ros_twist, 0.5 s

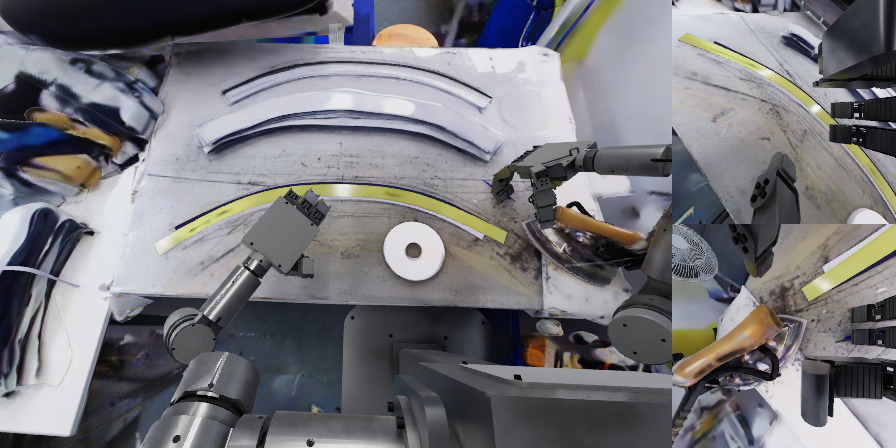R 409 -166 91, -65 -21 -73, -76 6 65, 121, tips -61 -30 152, -100 -166 147, -77 -188 143, -6 -89 62. L 317 363 123, 6 14 -99, 99 -14 4, 61, tips -57 76 133, -69 144 127, -47 171 130, -11 105 32. Camera 124 260 747, 33 3 -94, 4 -100 -2

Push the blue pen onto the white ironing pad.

right_twist: {linear: {x: 0.013, y: 0.042, z: 0.023}, angular: {x: -0.20, y: 0.20, z: 0.22}}
right_gripper: {position: 0.124}
right_thumb: {thumb_x: 0.000, thumb_y: 0.000, thumb_z: 0.000}
right_index: {index_x: 0.000, index_y: 0.000, index_z: 0.000}
right_middle: {middle_x: 0.000, middle_y: 0.000, middle_z: 0.000}
right_ring: {ring_x: 0.000, ring_y: 0.000, ring_z: 0.000}
left_twist: {linear: {x: 0.000, y: 0.000, z: 0.000}, angular: {x: 0.00, y: 0.00, z: 0.00}}
left_gripper: {position: 0.065}
left_thumb: {thumb_x: 0.000, thumb_y: 0.000, thumb_z: 0.000}
left_index: {index_x: 0.000, index_y: 0.000, index_z: 0.000}
left_middle: {middle_x: 0.000, middle_y: 0.000, middle_z: 0.000}
left_ring: {ring_x: 0.000, ring_y: 0.000, ring_z: 0.000}
